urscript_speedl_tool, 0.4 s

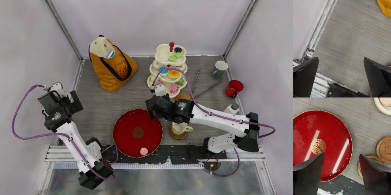R 20 746 357, -32 70 64, 92 7 39, 64. L -422 716 366, -32 65 69, 91 1 42, 86. Camera 963, -4 86 50, 100 4 0

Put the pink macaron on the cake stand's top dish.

speedl(in_tool([-0.234, -0.169, 0.003, -0.02, -0.24, 0.04]), a=5) # right
rq_move(65) # right
speedl(in_tool([0.000, 0.000, 0.000, 0.00, 0.00, 0.00]), a=5) # left
rq_move(1) # left
